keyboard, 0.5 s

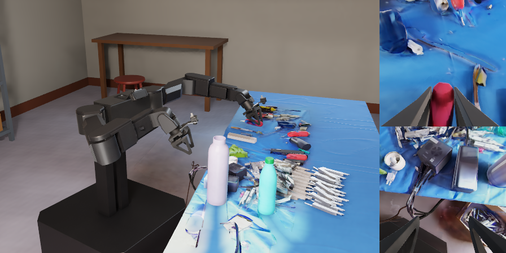R 2 665 1565, 61 79 -8, -13 0 -99, 67. L 377 755 2137, 54 77 -33, -52 0 -85, 30. Base. Camera 798, 0 34 94, 100 0 0

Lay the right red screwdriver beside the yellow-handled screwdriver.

L> a1 f15 w1 x13
